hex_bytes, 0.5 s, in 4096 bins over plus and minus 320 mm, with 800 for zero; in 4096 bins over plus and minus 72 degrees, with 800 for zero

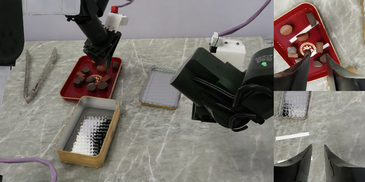R 151 377 352, 13 57 81, 99 -1 -15, 27. L -117 435 614, 22 89 39, 84 3 -55, 39. Camera 516, -1 68 73, 100 2 0

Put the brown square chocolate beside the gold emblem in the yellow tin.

7FE8028007FF7FB7FCB5C7FF7FD7F6804808800929
